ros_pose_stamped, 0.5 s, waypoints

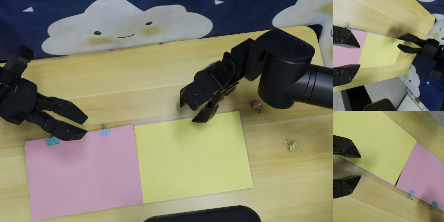R 359 -67 80, -19 35 -92, 86 51 1, 43. L 332 198 187, -36 -72 -60, -85 -2 53, 39. Camera 156 25 1018, 22 -3 -98, -13 -99 0
right_pose: {position: {x: 0.3593, y: -0.0671, z: 0.0804}, orientation: {x: -0.485, y: -0.851, z: -0.104, w: 0.174}}
right_gripper: {position: 0.0429}
left_pose: {position: {x: 0.3321, y: 0.1977, z: 0.1873}, orientation: {x: 0.708, y: -0.546, z: 0.087, w: 0.439}}
left_gripper: {position: 0.0391}

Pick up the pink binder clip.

right_pose: {position: {x: 0.3773, y: -0.2366, z: 0.0674}, orientation: {x: -0.277, y: -0.961, z: -0.004, w: 0.016}}
right_gripper: {position: 0.0432}
left_pose: {position: {x: 0.3322, y: 0.1975, z: 0.1872}, orientation: {x: 0.708, y: -0.546, z: 0.087, w: 0.439}}
left_gripper: {position: 0.0398}
